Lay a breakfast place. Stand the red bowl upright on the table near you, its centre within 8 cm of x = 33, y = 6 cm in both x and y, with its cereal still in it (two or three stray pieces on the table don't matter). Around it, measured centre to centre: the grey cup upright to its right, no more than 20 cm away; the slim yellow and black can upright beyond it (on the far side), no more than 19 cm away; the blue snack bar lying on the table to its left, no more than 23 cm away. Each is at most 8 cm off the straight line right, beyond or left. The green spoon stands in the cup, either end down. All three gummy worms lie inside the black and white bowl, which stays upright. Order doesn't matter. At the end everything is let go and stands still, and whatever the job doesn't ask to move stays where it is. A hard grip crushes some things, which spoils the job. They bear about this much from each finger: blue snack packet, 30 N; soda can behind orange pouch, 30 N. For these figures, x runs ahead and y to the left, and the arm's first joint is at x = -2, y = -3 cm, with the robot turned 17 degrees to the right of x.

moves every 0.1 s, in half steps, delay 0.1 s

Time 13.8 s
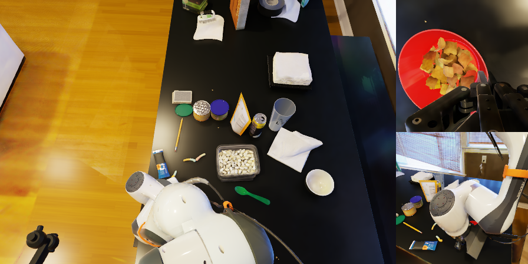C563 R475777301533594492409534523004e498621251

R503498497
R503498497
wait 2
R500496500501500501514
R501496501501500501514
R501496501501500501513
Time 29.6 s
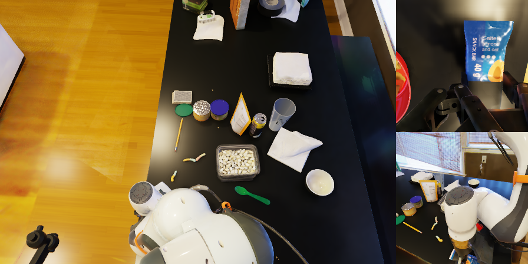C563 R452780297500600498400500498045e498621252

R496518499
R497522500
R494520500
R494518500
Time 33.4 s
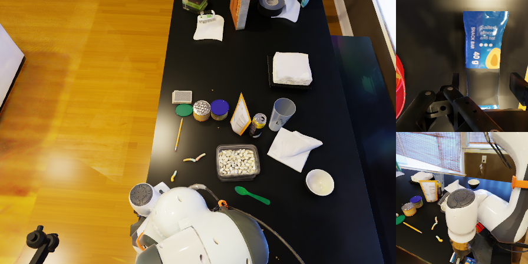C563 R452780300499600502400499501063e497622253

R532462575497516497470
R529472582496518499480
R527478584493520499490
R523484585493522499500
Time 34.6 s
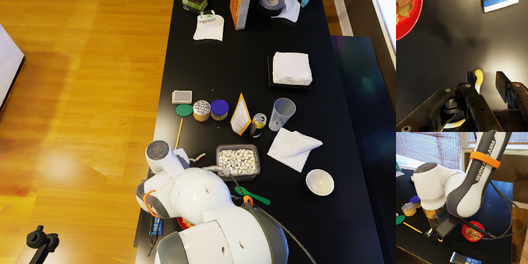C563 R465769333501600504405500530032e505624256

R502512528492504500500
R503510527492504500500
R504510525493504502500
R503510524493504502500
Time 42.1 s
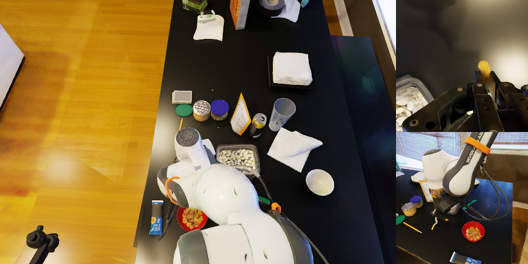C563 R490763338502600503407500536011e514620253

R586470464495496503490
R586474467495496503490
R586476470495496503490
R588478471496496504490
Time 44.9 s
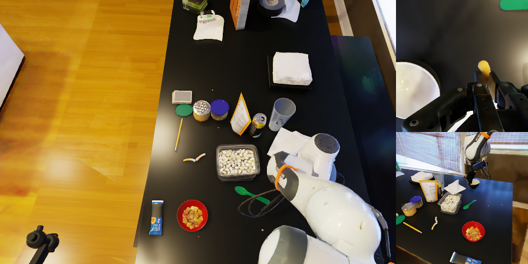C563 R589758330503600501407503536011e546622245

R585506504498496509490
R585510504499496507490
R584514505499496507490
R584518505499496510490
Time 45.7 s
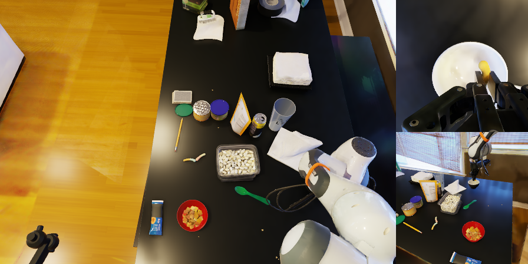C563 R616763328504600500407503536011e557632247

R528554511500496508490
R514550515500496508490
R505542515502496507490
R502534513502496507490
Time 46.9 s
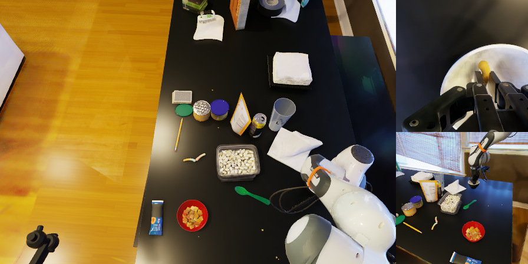C563 R621779328502600499406502535011e564645251

R500506508
R502502510
R502498510
R500498508
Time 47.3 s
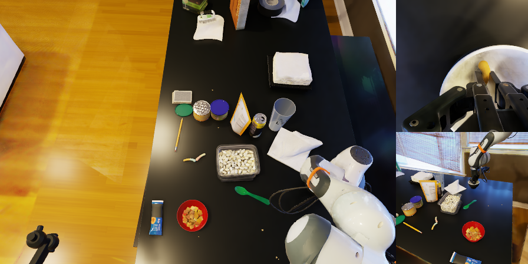C563 R621780329502600499406502535011e564645251

R500498508
R499500507
R497500506
hold
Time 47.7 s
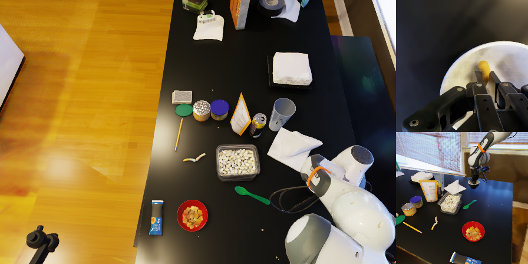C563 R622779329501600500406501534011e564646251

hold
hold
hold
hold
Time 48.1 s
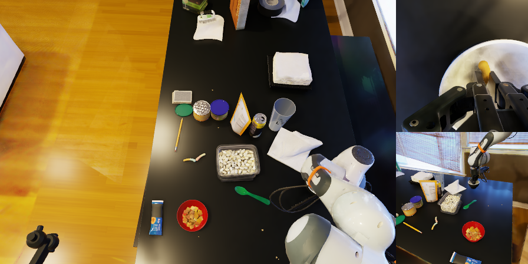C563 R621780330501600500406500534011e564646252

R499500499499500501514
R499500499499500501511
R499500499499500501511
hold
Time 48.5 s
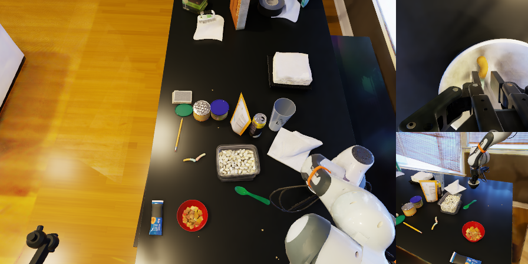C563 R621780330501600500406500534023e564646252

hold
hold
hold
hold
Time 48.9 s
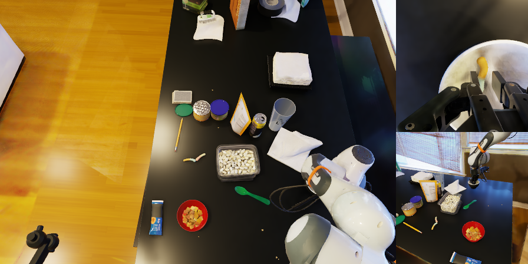C563 R621780330500600500406500534022e564646252

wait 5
R500488500
R500478500
R497452500
R493428499
R468416503500502500509
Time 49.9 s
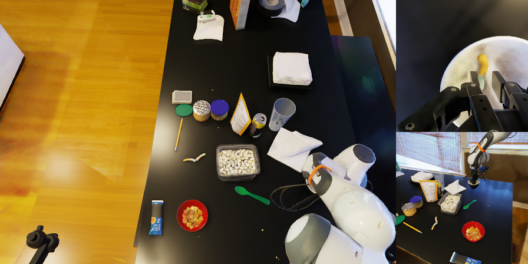C563 R622777331500600500406500534022e563644251

R444416506500504500509
R417432506500508500508
R401446503499510501500
R392460500497512500500
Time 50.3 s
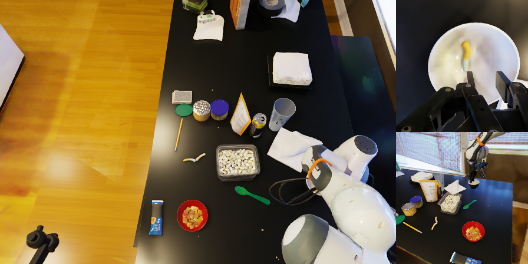C563 R614767335500600501406499534032e559639251

R394466499497514500500
R397470499499516499500
R398472500500516497500
R401474500500516497500
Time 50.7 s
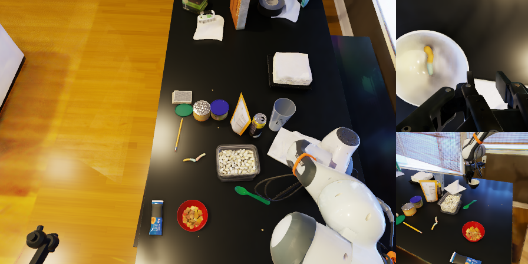C563 R599764339498600499408499538032e553634252

R402474501501516496500
R404476505503518497500
R404476505504518496500
R405478507504518496500
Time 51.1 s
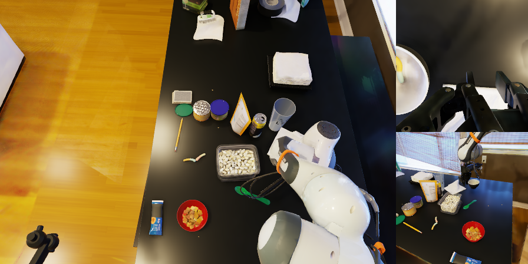C563 R585762342498600499410499543032e547630253

R407478505504518496500
R407478505503520497500
R408478506503520497500
R408478506503520497500
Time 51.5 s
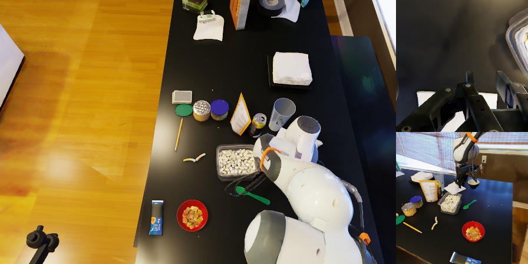C563 R570761346498600499413499549032e541628254

R408480506504520496500
R408480506504520496500
R410480505504520496500
R411480506503520497500
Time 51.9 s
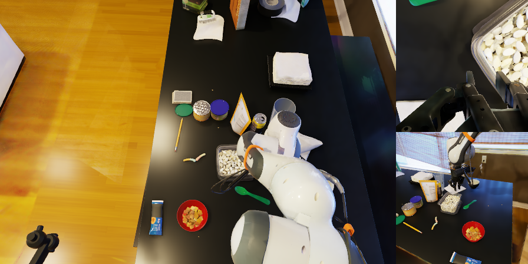C563 R556760350499600499417500555032e535627255

R413480508503520497500
R413480508503520497500
R414480506503520497500
R414480506503520497500
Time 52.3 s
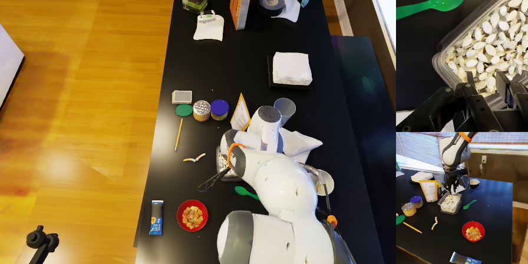C563 R543758353499600499420499560032e530626256

R414478509503520497500
R416480510501518496500
R414480512501518496500
R416482513500518497500
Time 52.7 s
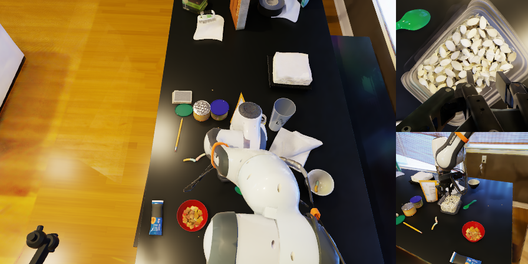C563 R527757357499600500425499566032e523626257

R417486514500518497500
R422492516500518497500
R422500518500518497500
R420514520500516497500
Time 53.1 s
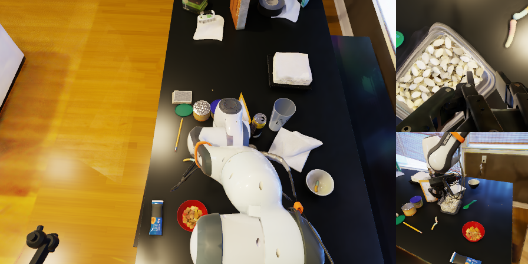C563 R513755359499600501429499570032e518626259

R422524521500516497500
R448522516498514496500
R461532516498512496500
R473536516498512496500
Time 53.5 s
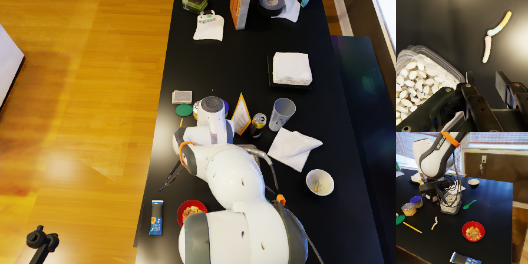C563 R501758362498600500432499573032e514629261

R477538514498512496500
R486530512500510497500
R492530509501508496500
R500528508501508496500
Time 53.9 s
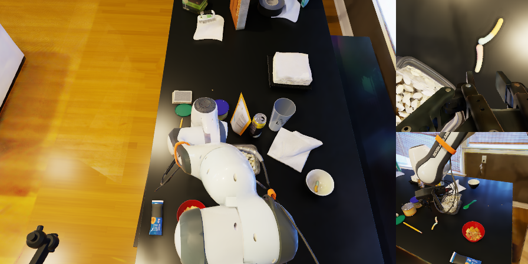C563 R497763363498600499434499575032e512633264

R503526508501508496500
R503526508504508496500
R502524510504506496500
R502522510504506496500
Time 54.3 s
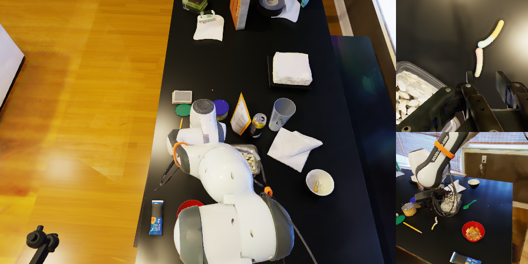C563 R496766363498600498435500576032e511635265

R502522510504506496500
R502522510504506496500
R503516511505506497500
R506512511505506497500
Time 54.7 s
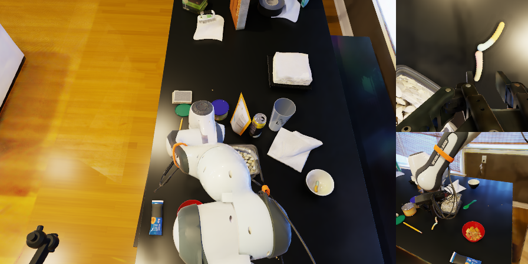C563 R495769363498600498435501576032e511637266

R508506510505506497500
R508502510504506496500
R506502508504506496500
R507502507504506496500
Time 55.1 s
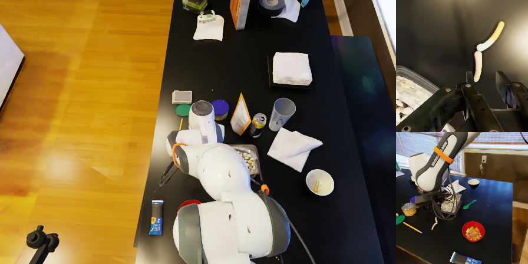C563 R495769363499600498435501576032e511637267

R506504505504504496500
R506504503
R504502501
hold
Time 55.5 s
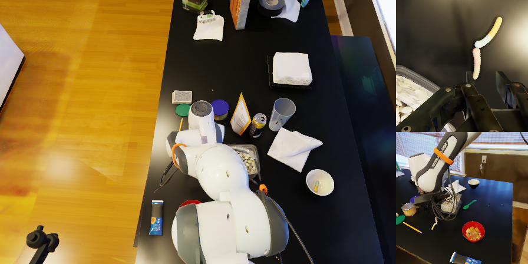C563 R496770364500600500437500578032e510638267

hold
hold
hold
hold
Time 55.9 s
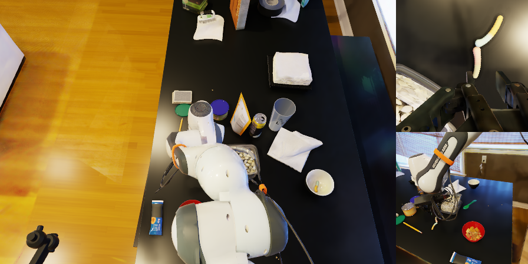C563 R496770364500600500437500578032e510638267

R500498497
R500498497
R500498497
R500498497
R498518496
R497536497500496500500
R497552497
R497558500
R497554503
R497544506501496501500
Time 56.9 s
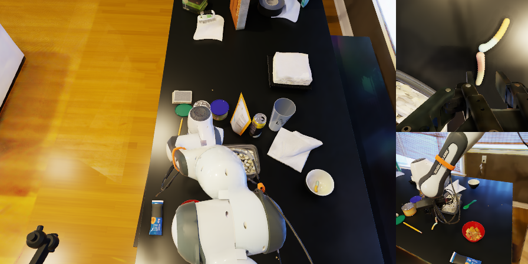C563 R496776363501600500436501577032e510640269

R499534510
R499528513
R499524513
R499522513
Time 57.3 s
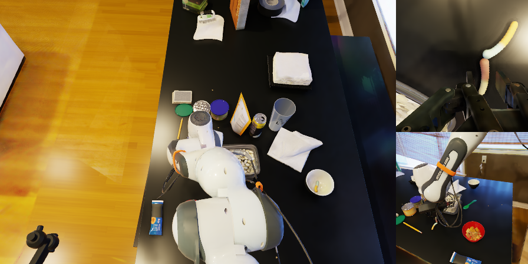C563 R496781362500600500436500577032e510643270

R499522513
R501524514
R501520514
R501514514
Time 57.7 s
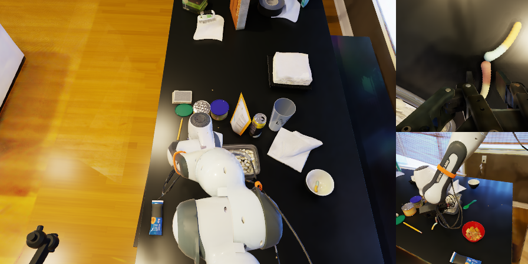C563 R496784362500600500436500577032e510644271

R499510513
R499506513
R499506513
R499506513
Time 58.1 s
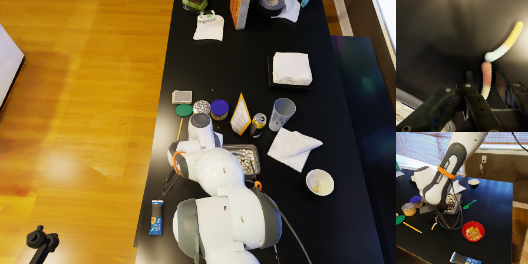C563 R496784363500600500436500577032e510645271

R499506510500496500468
R500506506500498500468
R500504503497498500470
R500500500497498500480
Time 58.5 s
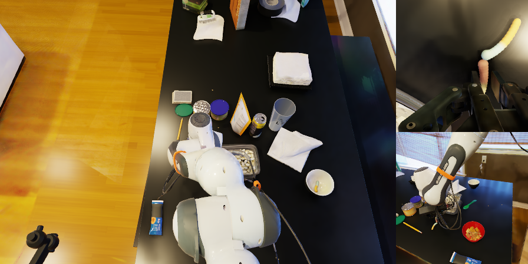C563 R495785364500600501435500576016e509646272

R500498500497500500487
R500498497497500500489
R500498494497500500489
R500498494497500500490
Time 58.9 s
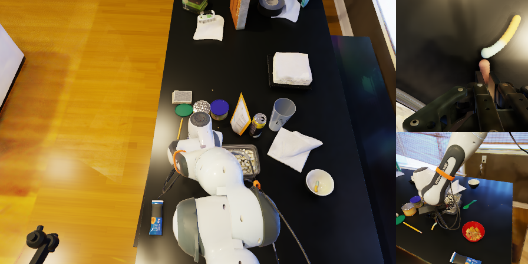C563 R496785365500600500434500576010e509647272

R500498494
hold
hold
hold
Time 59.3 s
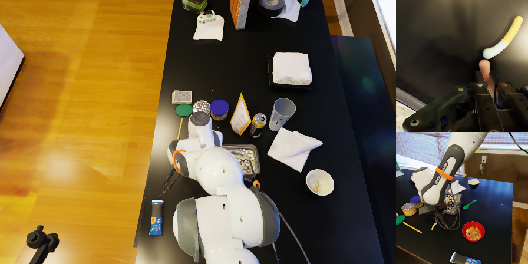C563 R496785364501600500434501575010e509647272

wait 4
R499486499
R499476499
R501448499
R503424497
R511404494
R516396488
